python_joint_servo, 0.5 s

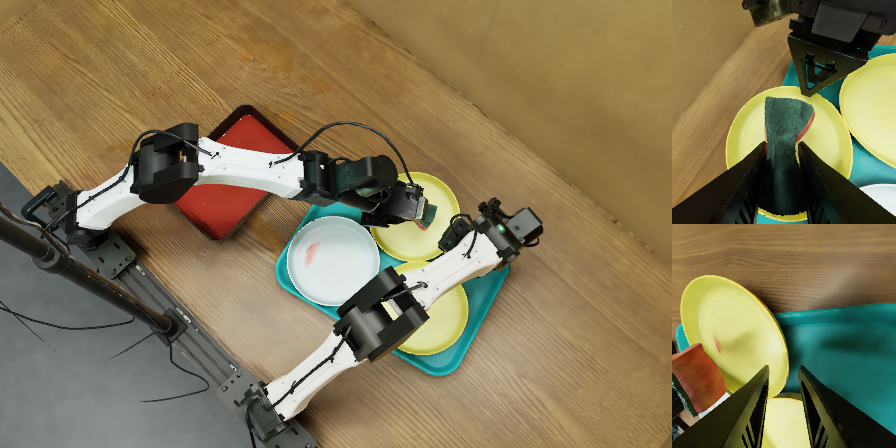R joints -11 138 115 -65 -24 -16, 483 -273 51, 12 39 -91, 15 -92 -37, 28. L joints -42 136 104 -13 2 18, 461 -170 89, 51 -51 -69, -82 -53 -21, 33. Camera 67 -370 1301, 22 22 -95, 70 -71 0
right.servo_j([-0.190, 2.414, 2.010, -1.141, -0.424, -0.287])
right.gripper.move(0.028)
left.servo_j([-0.727, 2.366, 1.819, -0.230, 0.031, 0.323])
left.gripper.move(0.033)

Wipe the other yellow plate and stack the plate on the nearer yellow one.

right.servo_j([-0.184, 2.426, 1.959, -1.100, -0.423, -0.270])
left.gripper.move(0.000)
